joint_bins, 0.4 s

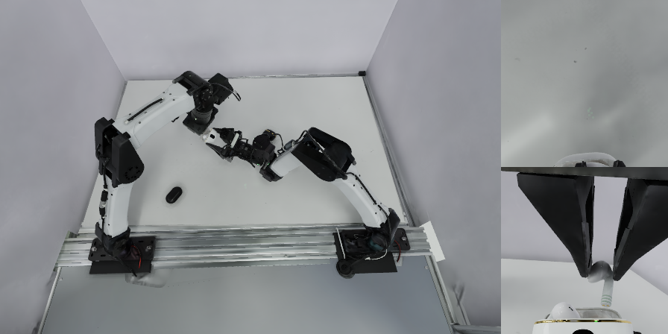R joints 53 142 76 75 -14 -12, 343 113 134, 40 91 14, 88 -42 24, 54. L joints -43 123 120 -81 -23 -100, 366 154 176, 34 24 -91, 82 -55 16, 18. Camera -197 -12 876, 49 0 -87, -3 -100 -2

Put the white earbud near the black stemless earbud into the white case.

128 128 128 128 128 128 118 127 124 122 132 126 128 7
